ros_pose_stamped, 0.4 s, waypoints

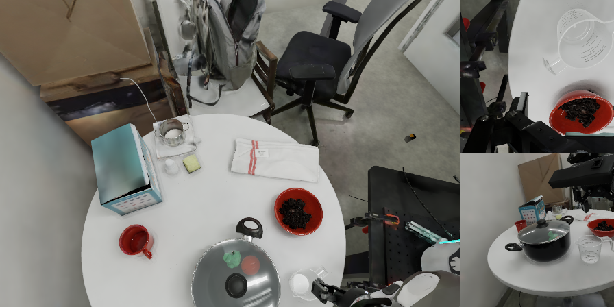R 344 123 189, 4 -31 -95, 100 2 3, 88. Camera 602 178 888, 11 -45 -89, -97 -24 0
pose: {position: {x: 0.3440, y: 0.1230, z: 0.1891}, orientation: {x: 0.692, y: 0.705, z: -0.098, w: 0.124}}
gripper: {position: 0.0880}

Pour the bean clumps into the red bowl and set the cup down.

pose: {position: {x: 0.3450, y: 0.1231, z: 0.1881}, orientation: {x: 0.693, y: 0.703, z: -0.099, w: 0.126}}
gripper: {position: 0.0879}
